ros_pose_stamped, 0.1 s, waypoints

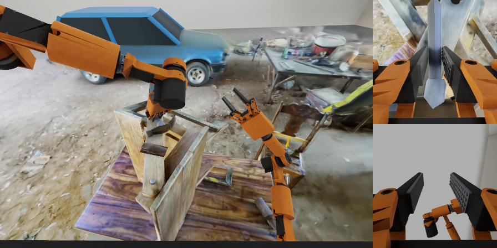R 555 -157 755, 40 69 61, 14 61 -78, 41. L 557 123 653, 49 29 -82, 52 -86 0, 21. Base. Camera 53 1 1061, 75 0 -66, 0 -100 0
right_pose: {position: {x: 0.5550, y: -0.1570, z: 0.7552}, orientation: {x: -0.413, y: 0.153, z: -0.150, w: 0.885}}
right_gripper: {position: 0.0414}
left_pose: {position: {x: 0.5574, y: 0.1232, z: 0.6528}, orientation: {x: -0.920, y: -0.255, z: -0.287, w: 0.081}}
left_gripper: {position: 0.0207}
base: {forward: 0.0000, left: 0.0000, turn_left: 0.000}

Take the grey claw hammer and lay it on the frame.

right_pose: {position: {x: 0.5552, y: -0.1576, z: 0.7548}, orientation: {x: -0.415, y: 0.159, z: -0.154, w: 0.883}}
right_gripper: {position: 0.0431}
left_pose: {position: {x: 0.5575, y: 0.1232, z: 0.6529}, orientation: {x: -0.922, y: -0.252, z: -0.283, w: 0.077}}
left_gripper: {position: 0.0520}
base: {forward: -0.0002, left: -0.0001, turn_left: 0.000}
